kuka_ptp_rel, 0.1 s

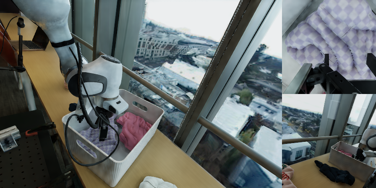R joints 4 26 -5 -132 4 157 19, 517 -10 63, -1 0 -100, 39 92 0, 67. Camera 304 -414 552, 61 63 -49, 78 -58 22

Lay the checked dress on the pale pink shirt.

PTP_REL {A1 -0.06, A2 0.58, A3 0.07, A4 0.20, A5 0.09, A6 0.38, A7 -0.06}
